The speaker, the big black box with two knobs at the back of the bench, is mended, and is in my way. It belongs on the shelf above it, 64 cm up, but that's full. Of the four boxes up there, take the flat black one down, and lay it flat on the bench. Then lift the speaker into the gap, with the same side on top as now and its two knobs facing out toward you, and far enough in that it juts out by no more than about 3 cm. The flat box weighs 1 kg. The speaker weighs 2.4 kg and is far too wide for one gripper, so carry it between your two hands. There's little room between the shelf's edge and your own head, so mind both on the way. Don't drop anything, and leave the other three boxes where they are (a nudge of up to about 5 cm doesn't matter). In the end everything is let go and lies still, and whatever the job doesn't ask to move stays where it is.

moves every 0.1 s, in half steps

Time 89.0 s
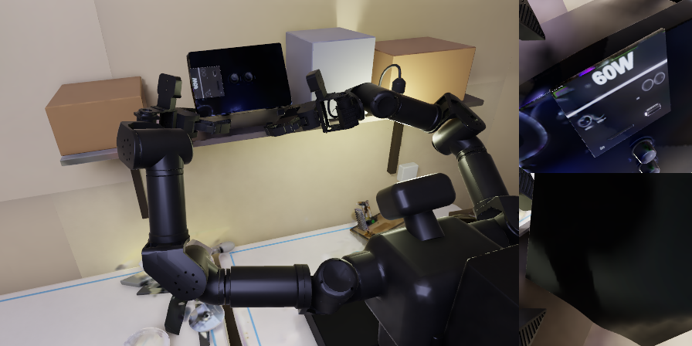C529 R500601509414530541540490591108e635606484 L468585482545526586586512451108e458632387

R508478459501504502500
R507472452503506503500
R504470446503506503500
R501472443504504501500
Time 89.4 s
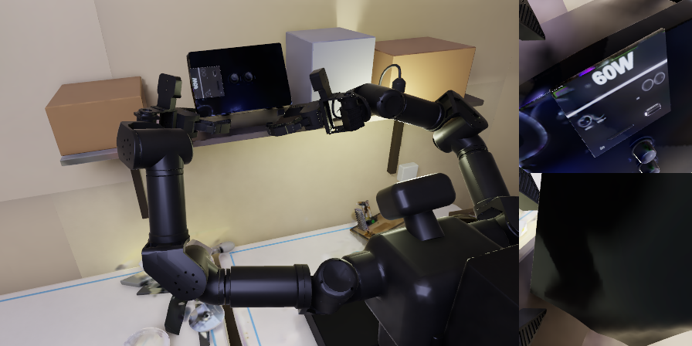C529 R502597501416529546545490589108e634603482 L468585482545526586586512451108e458632387

R498468446504506501500
R498462448503510503500
R496460446501510502500
R495464450501508502500
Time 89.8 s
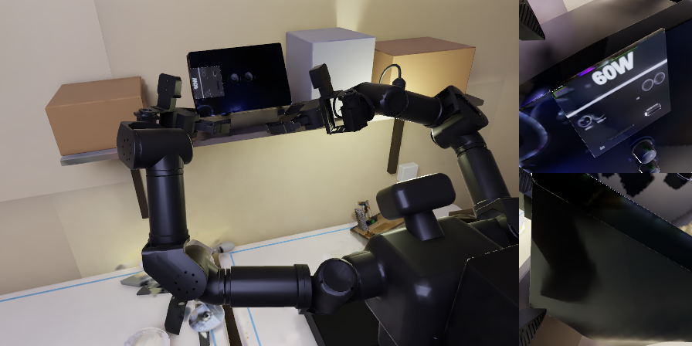C529 R502592492420528553552490585108e631598478 L468585482545526586586512451108e458632387

R496472466
R498478475502504500500
R499478477e496472474 L500500500
R496478472501502502500e498472473
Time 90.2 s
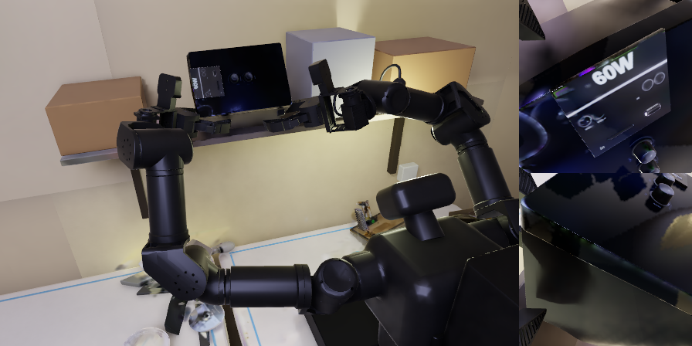C529 R502588487421528555555490583108e629594474 L468585482545526586586512451108e458632387

R497482487 L504500501
R492488492500500498500 L506500501
R493492496 L506500501
R493490496 L510502500
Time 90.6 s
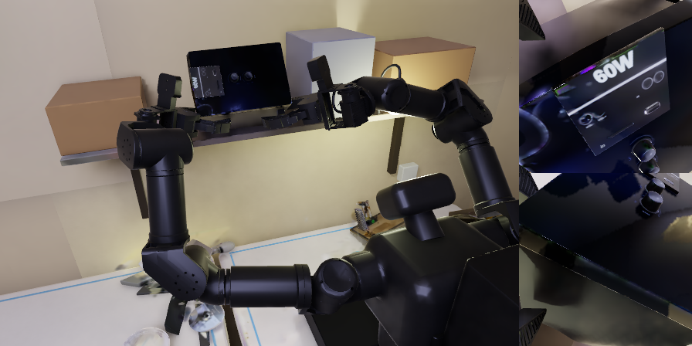C529 R501585487422528556556490583108e628591471 L467584482544525586587512452108e458632386

R490490498 L512502501500504502500
R488490497498498500500e499480479 L516502502
R488490497e499478477 L516504504
R493490496 L518504502
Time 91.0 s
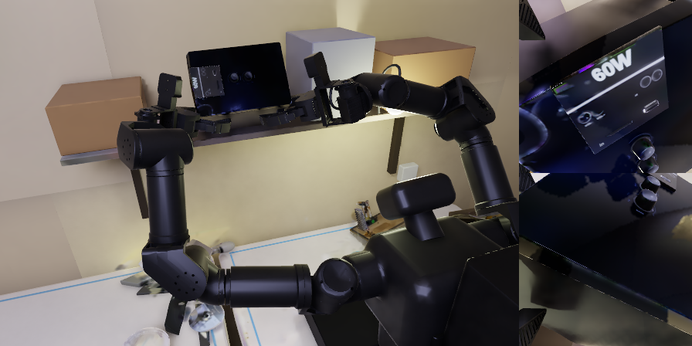C529 R500584487422530556555490583108e627589469 L467584482544525586587513452108e458632386

R494492492 L518504502498506500500
R494494490 L518504502498506500500
R494494490 L518504502498506501500e501494496
R494494490 L518504502498506501500e501494496
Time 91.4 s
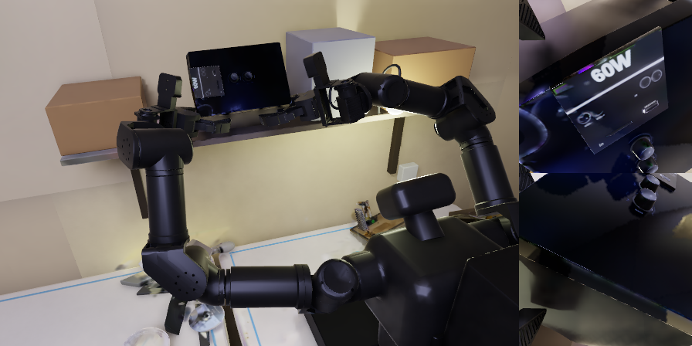C529 R500584488422530556556490582108e627589468 L467584482544525586587513452108e458631386

R494494490 L516504502
R494494488 L518504502
R494494488 L518504500
R494494488 L518504500
R494494488 L518504500
R494494488 L518504502
R494494488 L518504502
R494494488 L518504500
R494496490504496501500 L519504505500506500500
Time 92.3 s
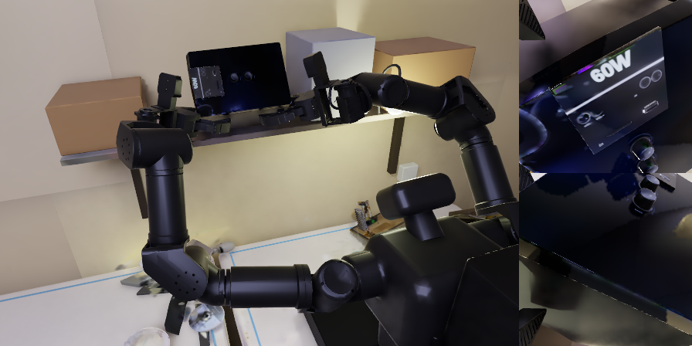C529 R500584488423529556556490582108e627589468 L467584482544525586587513452108e458631385

R492498492506496501500 L521506507502506500500
R490502500506496501500 L521510515505506503500
R490504508508494502500 L521512523507506504500
R490506516507494504500 L522514528505506503500
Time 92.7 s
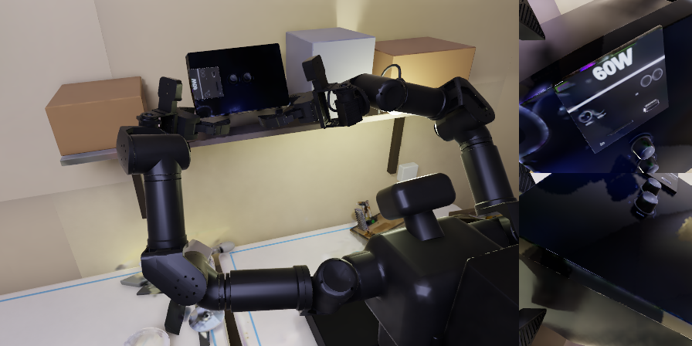C529 R499585491422526557555485582108e628590470 L466585486543521588587516454108e458634384

R490508518507494504500 L524514530505506503500
R489508520510494502500e512504509 L524514530507504504500
R489508520510492502500e512504509 L524514530507504504500
R490508518510492502500 L526514531507506504500
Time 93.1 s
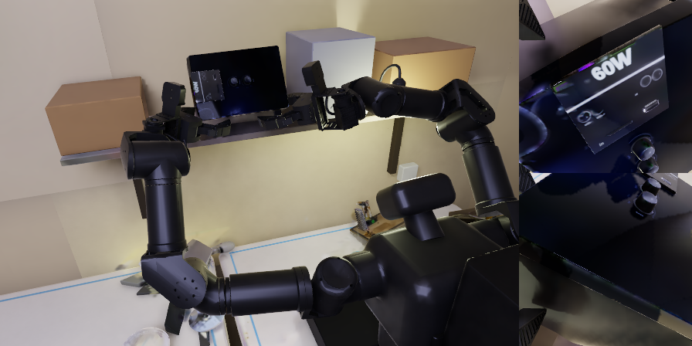C529 R498587498420521556553480583108e630592472 L466587492540516590588520457108e457636383

R490508518507494504500 L525514533507506504500
R488508518507494504500 L525512533507504504500
R488508518507492504500 L525512533507504504500
R489508512509492504500 L527514527509506504500
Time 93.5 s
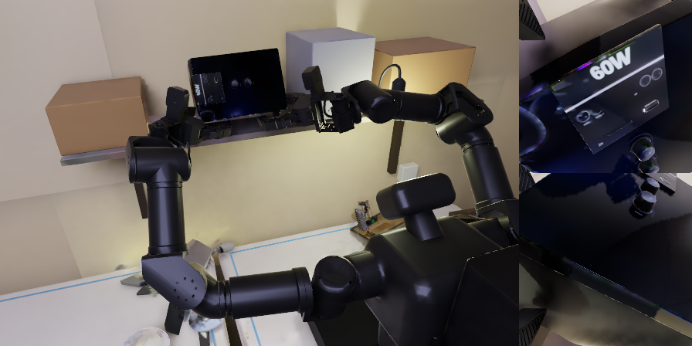C529 R497589504419516556552476582108e632594475 L465589498538511592589524460108e457638382

R488508506512494503500 L528514521510506502500
R491510496512494503500 L528514511510506502500
R491510486509494504500 L530516505509508504500
R492510482509494504500 L528516502511508505500
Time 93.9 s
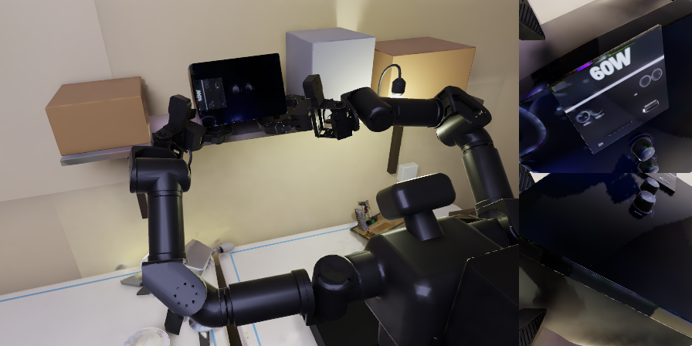C529 R497591506418510556551471581108e633597478 L465591499537505593588529463108e457641378

R492510482511496505500 L530516503511508505500
R494510482511496505500 L531514501509508504500
R494510482512494503500 L531512501510508502500
R493512484510494502500 L531512501512508503500
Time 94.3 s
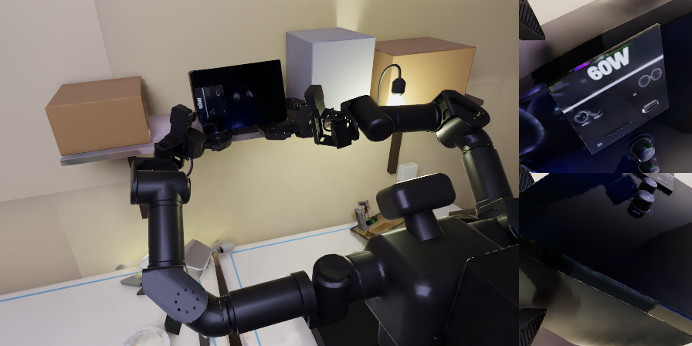C529 R497593506417504556552465578108e634599479 L465593500537498593588533466108e458643373

R491512484510496502500 L531514501511508505500
R491512484512496503500 L531512499511508505500
R493510484512496503500 L531510499512506503500
R494510482509494504500 L531508499512508503500
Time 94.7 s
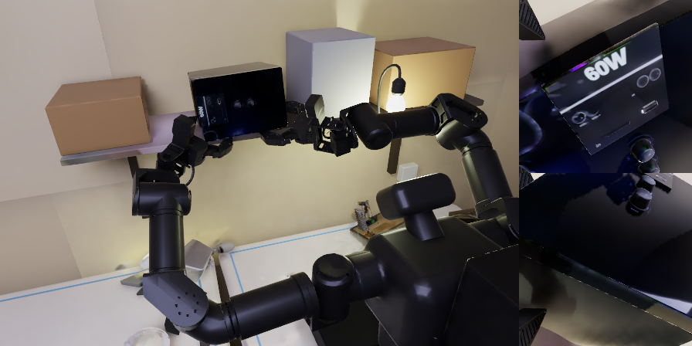C529 R497595506417498556552460575108e635601481 L464596500537492593587538469108e458645370

R494510482509494504500 L531506499510508502500
R493508484508496502500 L529504499507506504500
R495506486506498501500 L527502498507506504500
R495506486506496501500 L523502497508506502500
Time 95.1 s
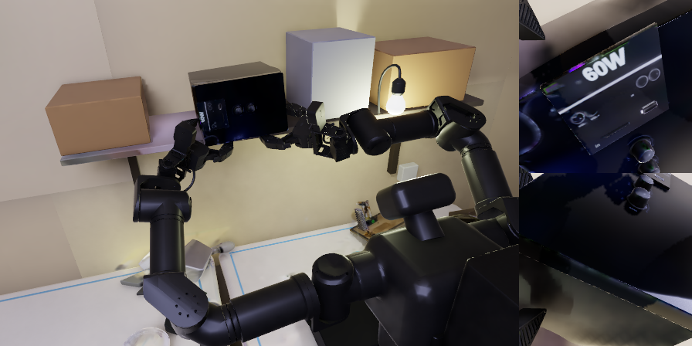C529 R497596506417494556553457573108e635602482 L465598500537488592587540471108e459645368

R495504486506496501500 L521500497506506501500
R496502489 L519498498506506501500
R496502491503498503500 L517500498506504501500
R498502491505498503500e496514509 L515500497508504502500
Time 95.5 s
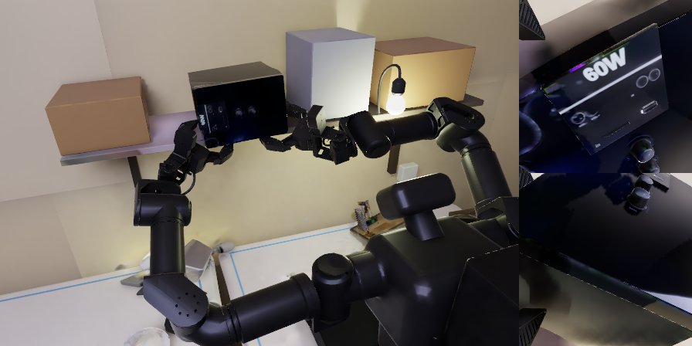C529 R497597506417491555553455572108e635603482 L465598499537485592586542472108e459646367

R499504494505498503500 L513500497508504502500
R498502491 L511500498
R498502491 L511502498
R498502491 L511502498
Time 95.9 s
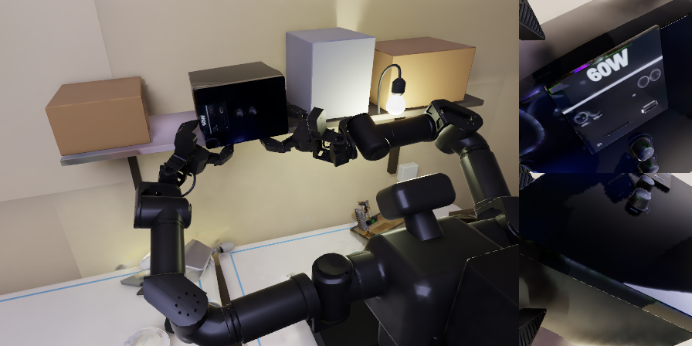C529 R497597506417489555554455571108e635605483 L465598499538483591586543472108e459646367

R498502491 L511502498
R498502491 L510502500
R498502491 L510502500
R497502493 L510502500
R497500493 L508500500
R497500493 L508500500
R497500493 L508502500
R497500493 L508502500
R497500495 L508500500
R497500495 L508500500
R497500493 L508502500
R501504494502500499500 L507504497499502504500
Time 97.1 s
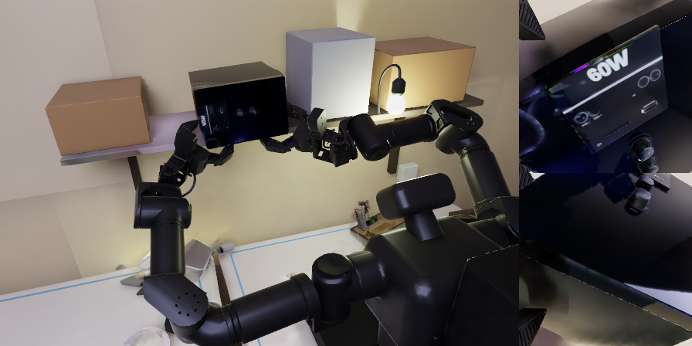C529 R497597506417489555554455571108e635605484 L465598499538483591586543472108e459646367

R503508495 L503506495499500506500
R507510496505502497500 L500508492498500508500
R509510498505502497500 L496508491498500508500
R510508500505502497500 L492510492499500506500
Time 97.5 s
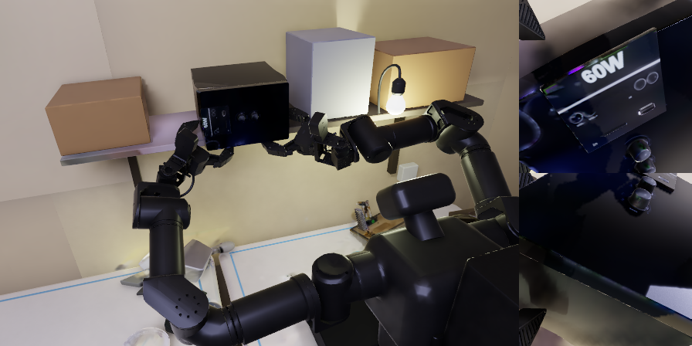C529 R498599505417489555553452570108e636605484 L466599497540485590583548472108e459646366

R512508501506504499500 L488512491499500506500
R513504487502504500500 L490510479495500503500
R516502475498506500500 L493510468492500498500
R517494461496506501500 L498506454493502496500
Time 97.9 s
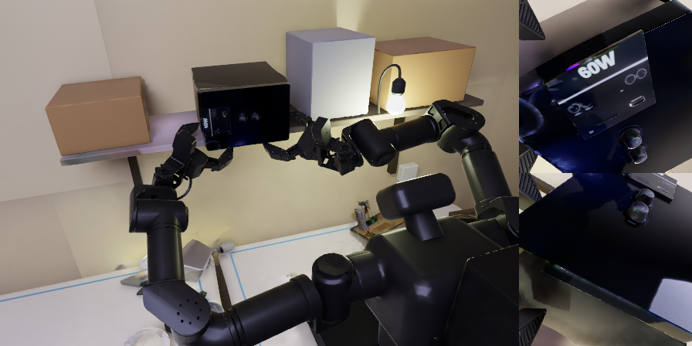C529 R501601500419489557555452569108e636604483 L466599491542487590582548468108e460646362

R516494450495504503500e492500500 L503508451493504496500
R512492458491502504500e491508504 L502502457492504492500
R508496467485502505500 L502496466488502489500
R505490487482502508500 L498494483485500486500
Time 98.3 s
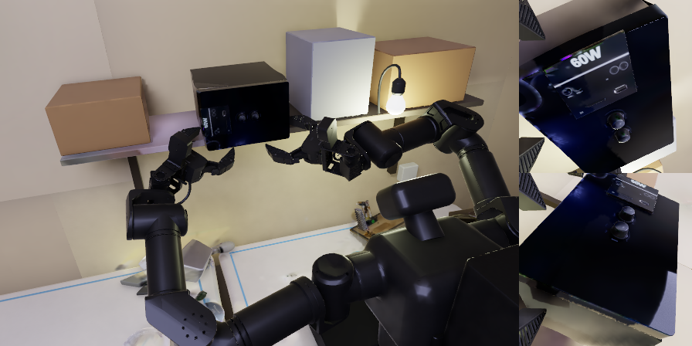C529 R503600491420491559557460572108e634605483 L468599483545491589583540462108e462646357

R499488498479498510500 L497496497483500484500
R498488508477500509500 L499496504482500481500
R498486510477502509500 L497496503482500481500
R498486508477502509500 L495494503484498482500
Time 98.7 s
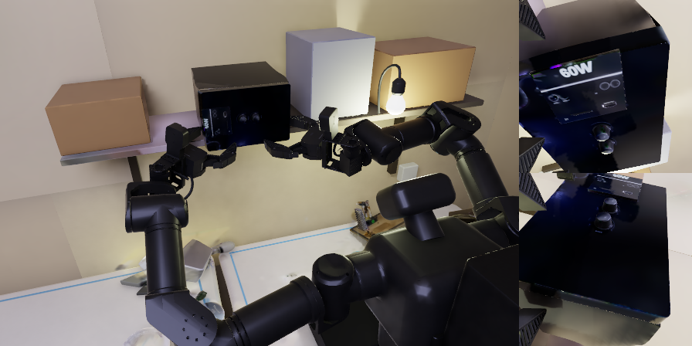C529 R502598490419496558557475578108e632606484 L470597483546495589587524457108e462645358

R500488510477502509500 L493492504484498482500
R499488512482502508500 L495494505485498484500
R500490510484502507500 L493496504487498487500
R497492514486504505500 L494500509490498491500
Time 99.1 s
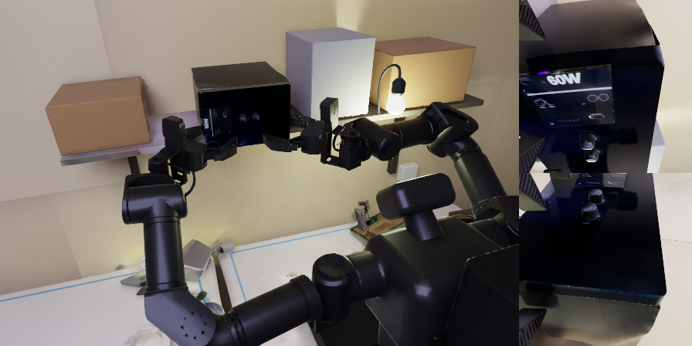C529 R501596490419499558558488581108e631608484 L471595483546499589588511455108e461644361

R494494517491504504500 L495502513493496494500
R490500518 L496506516
R490504518 L498508516
R492508515 L501508513
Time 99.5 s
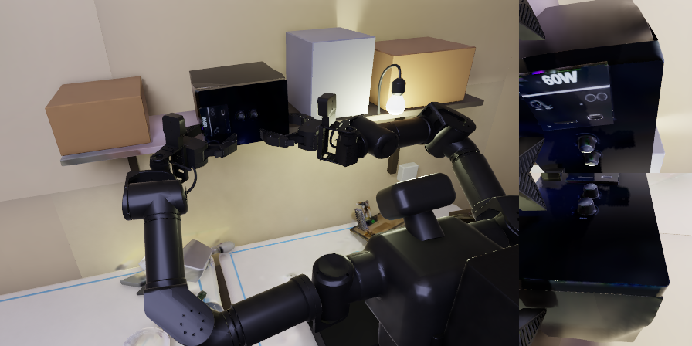C529 R500594492419499559559492580108e630608484 L470594485544499590590509457108e460644363

R492512506501500496500 L508510510498504500500
R492514500 L515510508
R492514498 L515510508
R491516494499496496500 L521510505496506499500
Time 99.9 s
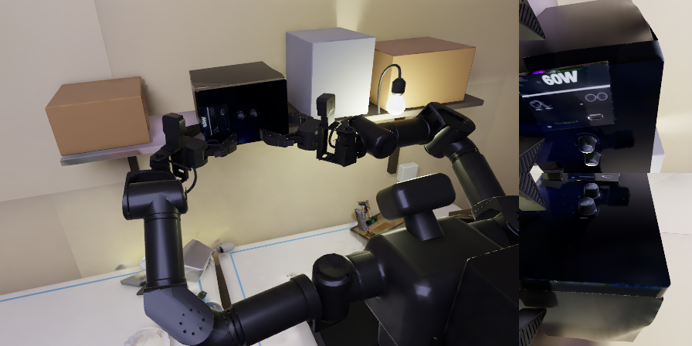C529 R499594493420499560559491580108e629608484 L470594486543499590590510457108e460644363

R490516491499496496500e501490494 L528512504496508501500
R490516491e501488494 L528512504496508501500
R490516489 L527510506498508500500
R490516489499496496500 L527510506498508500500
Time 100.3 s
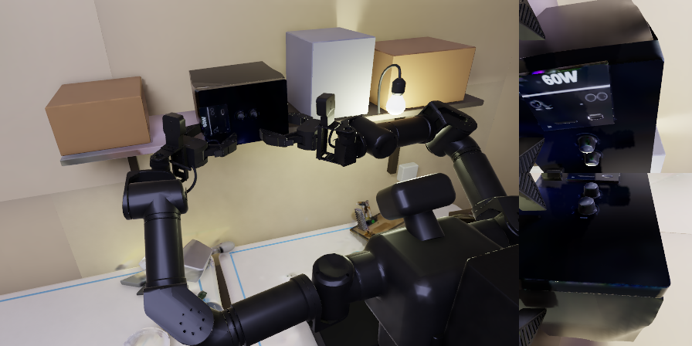C529 R499594493420499560560492580108e630607484 L470594486543499590590510457108e460644363

R490516489499496496500 L528512504496508499500
R490514489 L528512504496508499500
R490514489 L528512504496508499500
R490514489 L528512504496508499500
R490514489 L528512504496508501500
R490514489 L528512504496508501500
R490514489 L528512504496508499500
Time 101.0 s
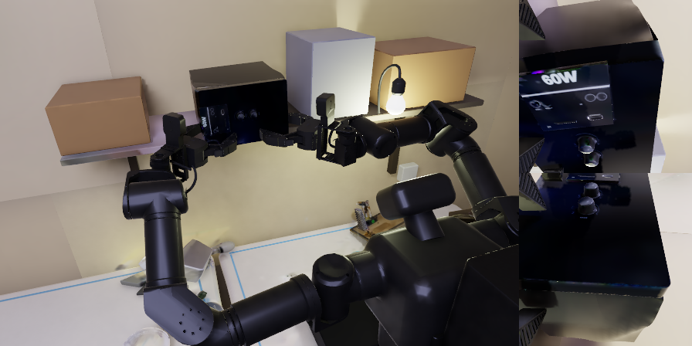C529 R499594493420499560560492580108e630606483 L470594486543499590590510457108e460644363

R490514489 L528512504496508499500
R490514489 L528512504496508499500
R490514489 L528512504496508499500
R490514489 L528512504496508499500
R490512491499496496500 L525508506494508499500
R489508493497496495500 L525506506492508498500
R489506495495496495500 L527502508492508498500
R489504495495496497500 L526500510494508499500
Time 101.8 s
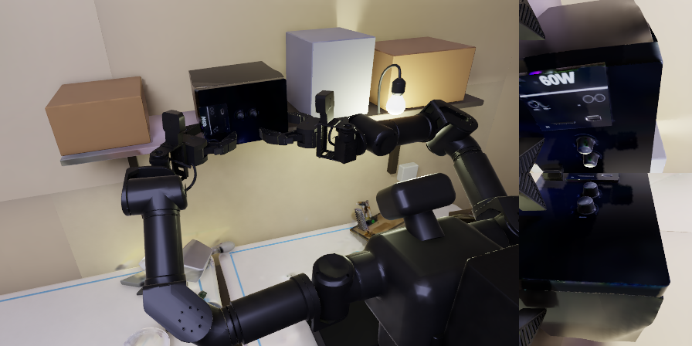C529 R499594494420501560559493580108e630606483 L469594487543502590590507457108e459643366

R488502497495496497500 L524498512494508499500
R486502499495496497500 L524496514494508501500
R484502509497494497500 L522494521496508501500
R482502516499494498500 L520494527498508500500
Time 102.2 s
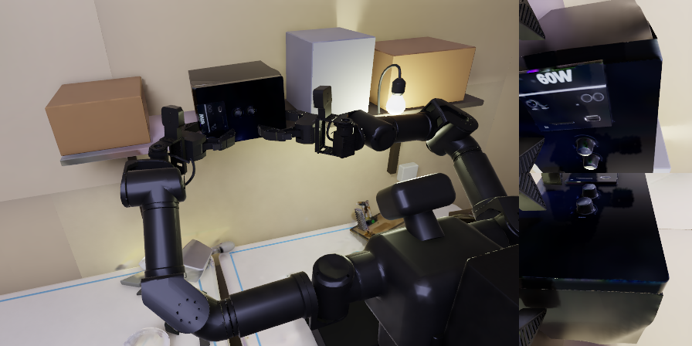C529 R498593496419503558558495581108e630606483 L468594490542505590590506457108e458642371

R482504523 L524494530500508498500
R483510529 L525492533500508498500
R483510527499496496500 L525494533500508500500
R482510525499494496500 L525492533500508500500
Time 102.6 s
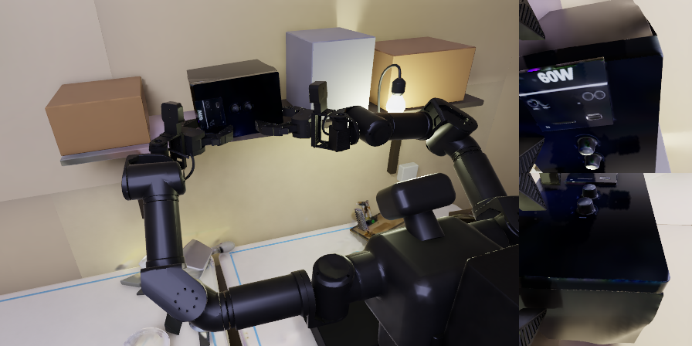C529 R496592503419504558558495581108e630606483 L466594497541506591591505458108e457642377

R482510525 L524494530500510500500
R484510523 L524494528502510500500
R488510509 L529494517502510500500
R488512506 L527496515502508500500
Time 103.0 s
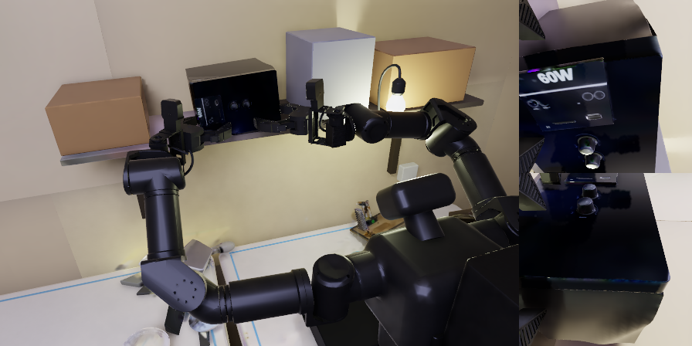C529 R495592508418504558557495582108e630607484 L465594501541506591591505458108e457641381

R488512507502498499500 L525498516504508499500
R488514509 L523500518504508499500
R489514502 L524500512502508500500
R489514502 L522500509502508500500
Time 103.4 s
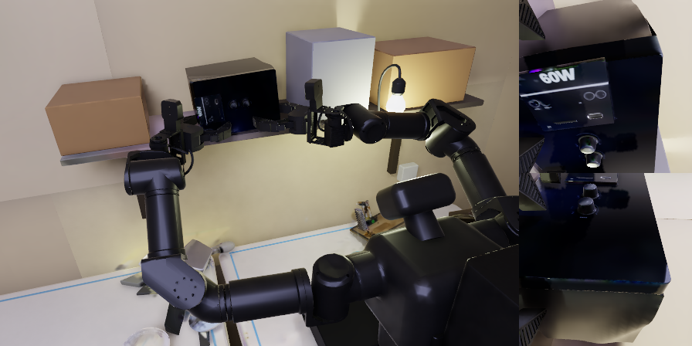C529 R494592510418503558558494582108e630608484 L464594504542504591591506458108e457641383

R488516506500498498500 L520502513502506500500
R488516507 L519504515502506500500
R488518507502498499500 L517504516502506500500
R489518504 L518504512500506500500
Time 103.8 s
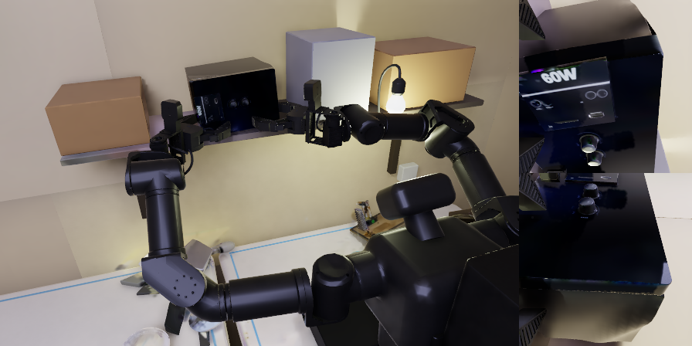C529 R494592513419501558558493581108e629608484 L464594506542502591591507458108e457642383

R490516498 L521504507498506500500
R491516496e499494496 L521504505498506500500
R491516496 L521504505498506500500
R493518494 L521504505498506500500
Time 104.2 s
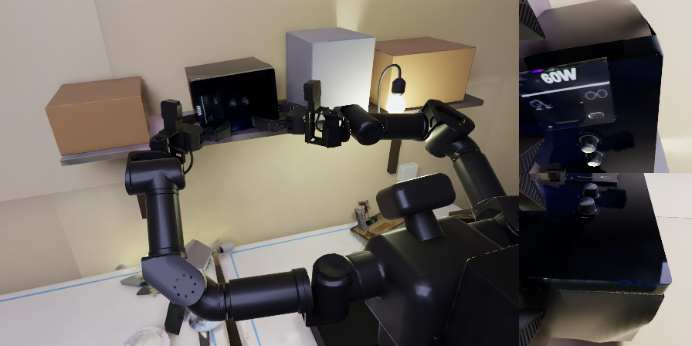C529 R493592513419501558558493581108e629608484 L464594506542502591591507458108e457642384

R493516494 L522504503498506500500
R493516494 L522504503500506500500
R493516494 L522504503500506500500
R493516494 L522504503498506500500
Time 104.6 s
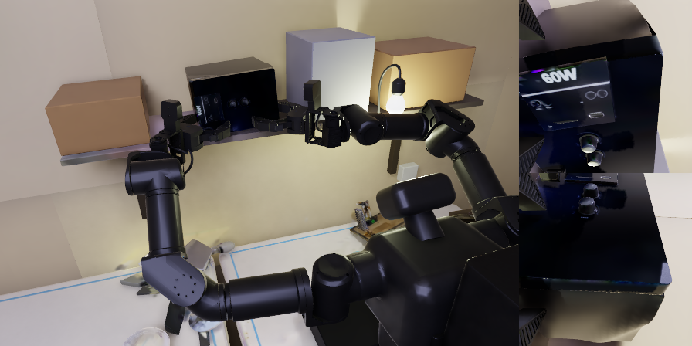C529 R493592513419501558558493581108e629608484 L464594506542502591591507458108e457642384

R493516494 L522504503498506500500
R493516494 L522504503498506500500
R493516494 L522504503498506500500
R493516494 L522504503498506500500
R493516494 L522504503498506500500
R497514495 L516504500
R503512497 L509502496498504500500
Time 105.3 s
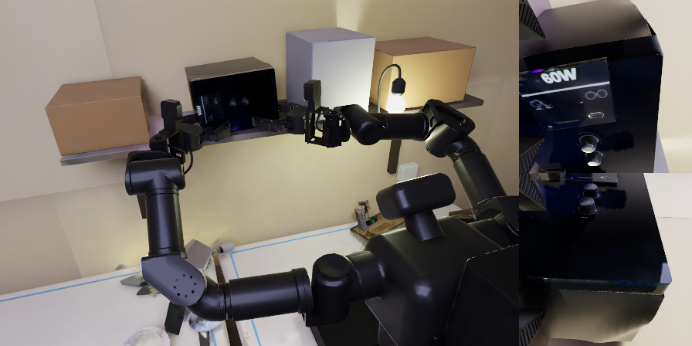C529 R494592513418501558557493582108e630608484 L464594506542502591590507458108e457642384

R509510498499500498500 L504500493
R513504499 L496498489500502500500
R516498485 L497496477
R520494474 L498498463
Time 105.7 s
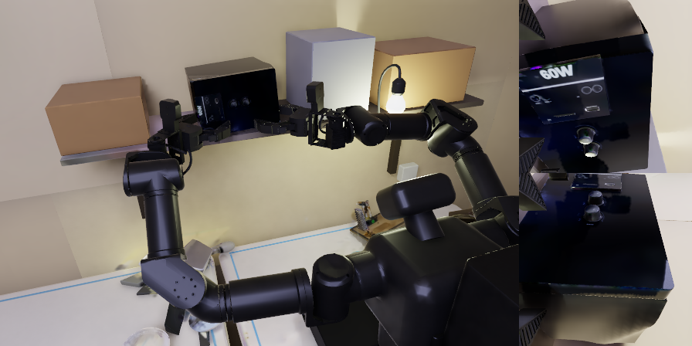C529 R495594509418502557557493582108e631607484 L465592502544501590589508456108e457642381

R524490460 L499502451
R525490454 L501504445
R526488449 L501502443
R525488453 L500504447
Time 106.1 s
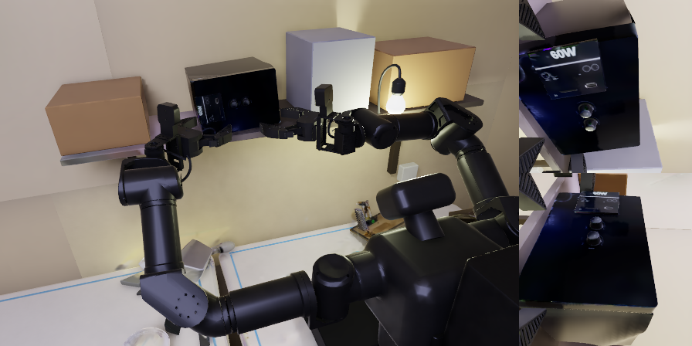C529 R500593498418503557557493582108e633605483 L467590490544501590589508456108e458642372

R521488462 L500504455
R512492482 L495508476
R511494488 L496508483
R513494487 L497508479
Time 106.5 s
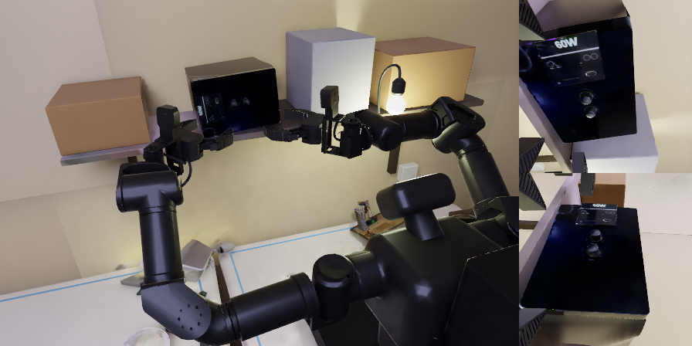C529 R502592492418503557557493582108e634604483 L468590484544501590589508456108e459643367

R514492485 L493506478
R512492491 L494506482
R512494494 L495508486
R510494494 L494508488
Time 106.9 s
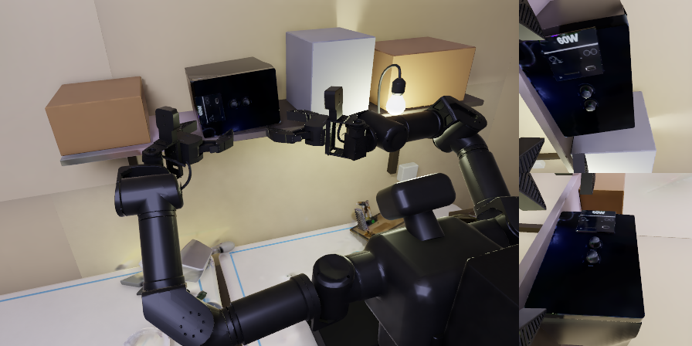C529 R503591489418502557557493582108e634603482 L468590480544501590589508456108e460643364

R509494496 L493508488
R509494496 L493508488
R509496496 L494508490
R506496501 L493508496
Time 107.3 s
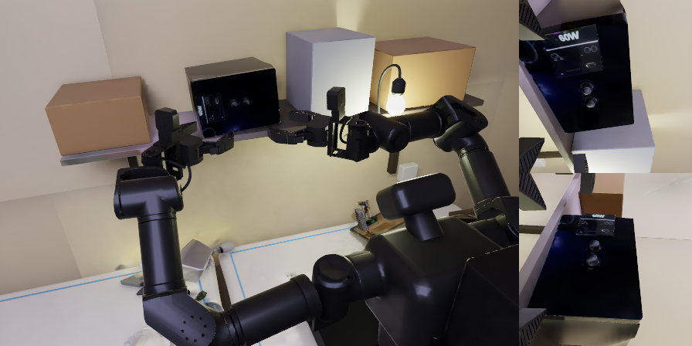C529 R504591486418502557557493582108e634603482 L469589478544501590589508456108e460643362

R505496505 L492508500
R504496507 L491508502
R504496507 L489510502
R504496507 L489510502
R504498509 L489510502
R503498507 L491508502
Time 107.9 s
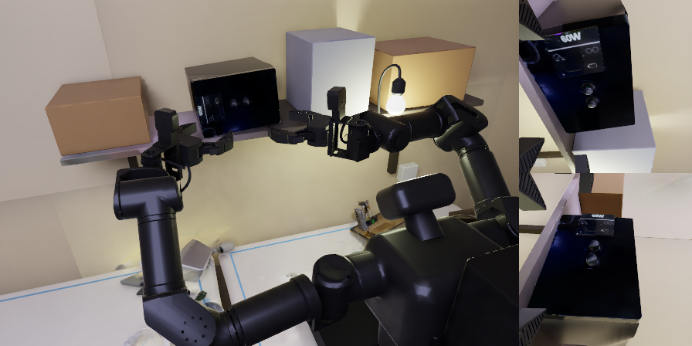C529 R504591486418502557557493582108e634602482 L468590477544502590590507456108e461643362

R503498507 L495504503
R501500504 L498502501
L498502501
hold
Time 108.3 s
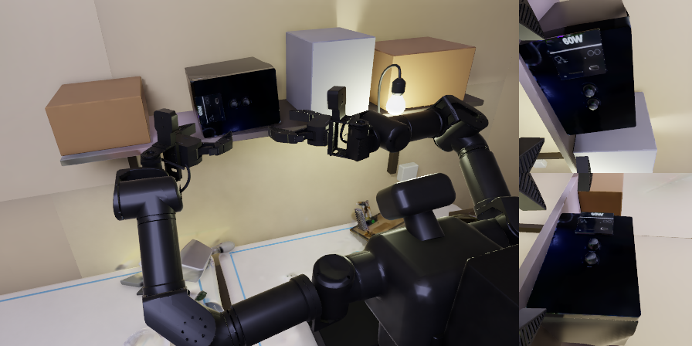C529 R505590487418502558557493582108e634602482 L468590478543502590590507457108e461643362

hold
hold
hold
hold
